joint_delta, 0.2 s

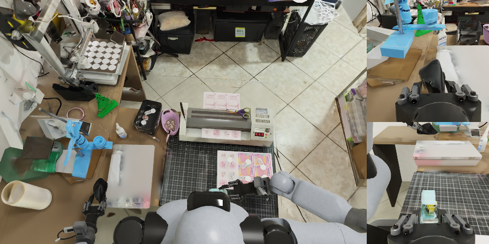R joints -134 -2 59 127 37 7 -39, 200 -103 97, -2 82 -57, 100 2 0, 34. L joints 151 -73 -74 -126 -48 -7 16, 181 461 111, 86 6 -50, 7 -100 1, 49. Camera -16 42 1273, 45 3 -89, 2 -100 -2

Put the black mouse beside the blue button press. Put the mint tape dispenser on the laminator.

R492414512505552488564466 L506502487538486480532457
